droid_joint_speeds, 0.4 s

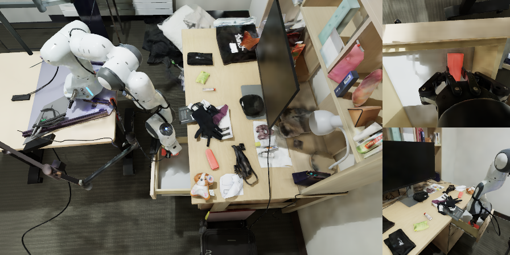R joints -37 69 -2 -102 12 170 -40, 415 -348 -178, -3 3 -100, 13 99 2, 39. Camera 475 -904 1275, 6 44 -90, 99 -10 1

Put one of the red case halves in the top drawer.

[0.00, 0.03, 0.00, 0.03, 0.00, 0.00, 0.00, 1.00]
